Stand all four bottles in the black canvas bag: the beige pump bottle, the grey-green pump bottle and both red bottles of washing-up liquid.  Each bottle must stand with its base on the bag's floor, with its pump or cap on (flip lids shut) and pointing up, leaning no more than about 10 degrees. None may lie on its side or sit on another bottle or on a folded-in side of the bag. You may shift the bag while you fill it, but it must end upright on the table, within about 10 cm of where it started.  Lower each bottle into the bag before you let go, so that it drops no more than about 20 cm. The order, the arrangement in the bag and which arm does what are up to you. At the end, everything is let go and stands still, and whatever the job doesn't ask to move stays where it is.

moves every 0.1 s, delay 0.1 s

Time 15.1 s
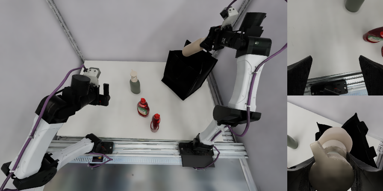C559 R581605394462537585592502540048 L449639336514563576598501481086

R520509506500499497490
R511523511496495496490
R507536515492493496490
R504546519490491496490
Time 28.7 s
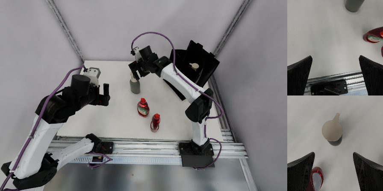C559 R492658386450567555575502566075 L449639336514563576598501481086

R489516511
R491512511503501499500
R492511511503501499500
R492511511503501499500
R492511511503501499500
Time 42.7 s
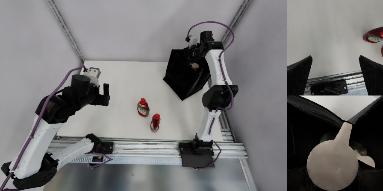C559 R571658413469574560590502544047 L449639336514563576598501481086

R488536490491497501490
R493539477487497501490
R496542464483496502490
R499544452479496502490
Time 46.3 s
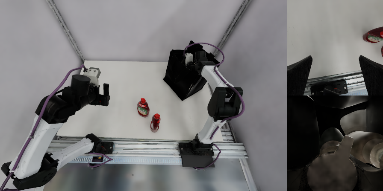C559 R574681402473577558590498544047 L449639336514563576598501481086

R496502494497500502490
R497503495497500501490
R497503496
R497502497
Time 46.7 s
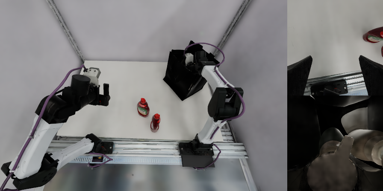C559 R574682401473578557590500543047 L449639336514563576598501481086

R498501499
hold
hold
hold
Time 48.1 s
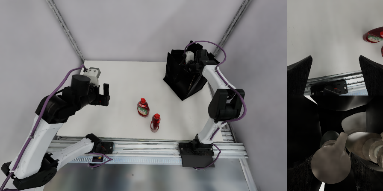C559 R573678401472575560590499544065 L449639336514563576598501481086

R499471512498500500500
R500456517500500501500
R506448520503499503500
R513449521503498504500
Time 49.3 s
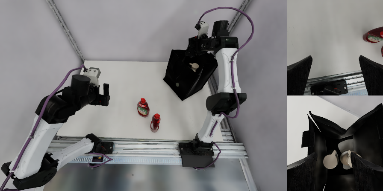C559 R568628407460555573588501548066 L449639336514563576598501481086

R478473465500504499500
R491485475499506498500
R492491475498505497500
R490495473496504496500
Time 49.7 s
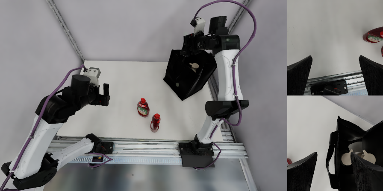C559 R558621398456553572586502551066 L449639336514563576598501481086

R484498468495503495500
R489500474495503495500
R491504472496503495500
R493509471496503495500
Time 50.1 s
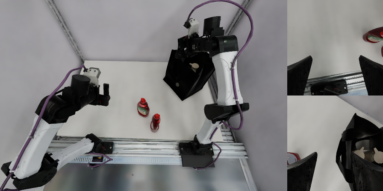C559 R549620389454557568583502555066 L449639336514563576598501481086

R489514466497501495500
R492507475499502496500
R493508479502502497500
R493510483504502498500
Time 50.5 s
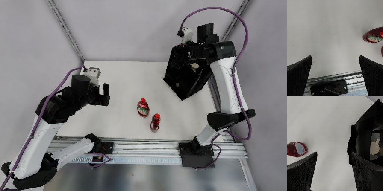C559 R543623378451561562580503560066 L449639336514563576598501481086

R490520479503501498500
R492511486505502498500
R492508489507502499496
R491510489508502500500
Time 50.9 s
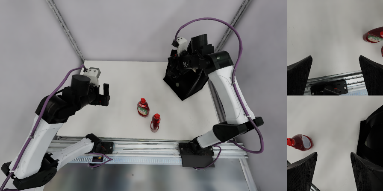C559 R538629368449563558577503564065 L449639336514563576598501481086

R488520483506501500500
R492514489506502500500
R492511491507502500500
R491512491507502501500
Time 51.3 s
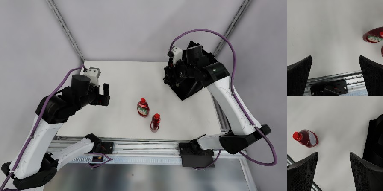C559 R533635359445562556573503568062 L449639336514563576598501481086

R487522484506500500500
R492516490505502500500
R492514491507502501500
R491515492507503502500
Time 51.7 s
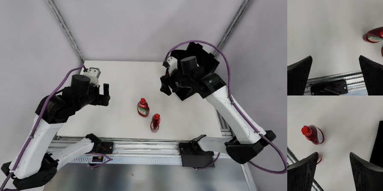C559 R528641351440561553568503573062 L449639336514563576598501481086

R488524484506501501500
R491517490506502501500
R491515493507503502500
R491515494507503502500
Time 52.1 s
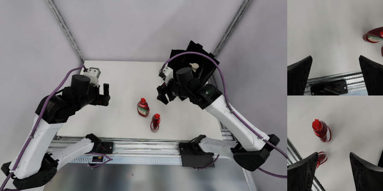C559 R523648342436559549563503578062 L449639336514563576598501481086

R490520490506503502500
R491518492505503502500
R493513498506505502500
R495510502506505502500
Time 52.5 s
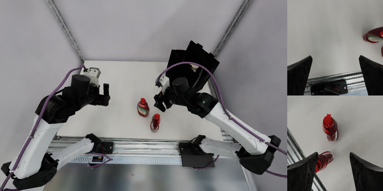C559 R519654334433558546558503581062 L449639336514563576598501481086

R496509504505506502500
R498508505505506501500
R500506506505506501500
R500506507505506501500
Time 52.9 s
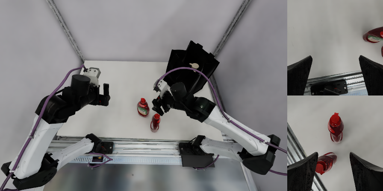C559 R516656331431557545556502582062 L449639336514563576598501481086

R501507507504506501500
R500507507504506501500
R501507507504506501500
R502505509504507500500
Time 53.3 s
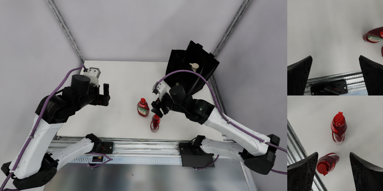C559 R515658329430556545555502583062 L449639336514563576598501481086

R503503511504507500500
R504501512504507500500
R504502512504507500500
R504502512504507500500
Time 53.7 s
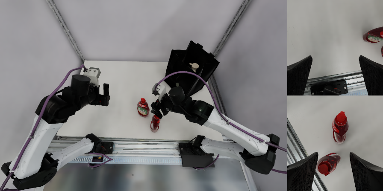C559 R515658329430556545555502583062 L449639336514563576598501481086

R504502512503507500500
R504502510503506500500
R503501508502505500500
R502501505501503500500
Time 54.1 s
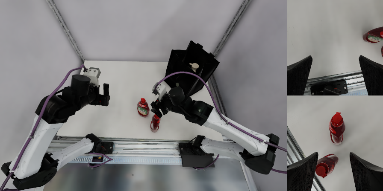C559 R516659331433555550559500581062 L449639336514563576598501481086

R501500503
hold
hold
hold
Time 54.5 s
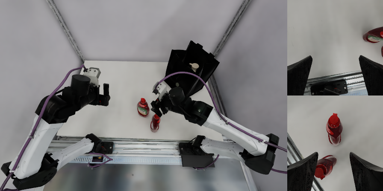C559 R516659332433554551560499580062 L449639336514563576598501481086

R491507506499499498500
R482513513497499497500
R472520520496499495500
R466520525496499495500
R470507521
R472497521501499501500
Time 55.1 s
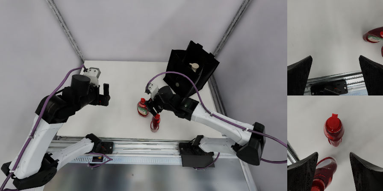C559 R509671338439565546560500580062 L449639336514563576598501481086

R472494520502499502500
R473497520501499501500
R476502518
R484499512500500501491
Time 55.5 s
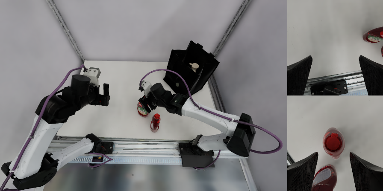C559 R503674342440566546560500580062 L449639336514563576598501481086

R489492508501500502491
R491487505502499503493
R492486505502499503500
R493488504502499502500
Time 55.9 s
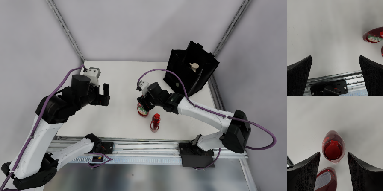C559 R501674343440566546560500580054 L449639336514563576598501481086

R493489504
R494491503501499502494
R498497502500500500494
hold
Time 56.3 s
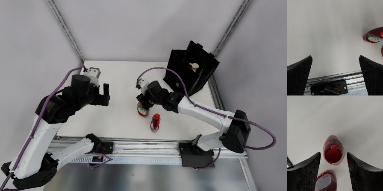C559 R500671345439564547560500580048 L449639336514563576598501481086

R500502499
hold
hold
R501501499500500500495
R501500499500500500495
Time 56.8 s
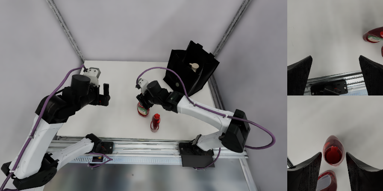C559 R499671345439564547560500580047 L449639336514563576598501481086

hold
hold
hold
hold
R501501499500500500460
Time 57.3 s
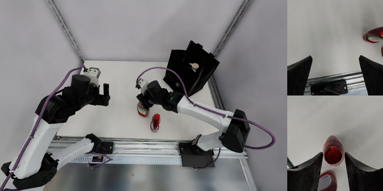C559 R499671345439564547560500580043 L449639336514563576598501481086

R501501499500500500460
R501501499500500500469
R501500499500500500471
R501500500500500500471
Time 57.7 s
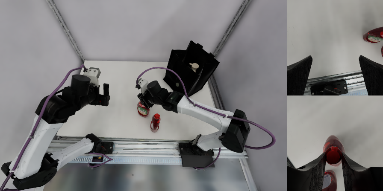C559 R500672345439564547560500580030 L449639336514563576598501481086

R501500500500500500471
R496482504504500505490
R490463507508500510490
R494442509509501511490
R498421511510502513490
R497422511511502513490
R494428512512501515490
R506429517510505513490
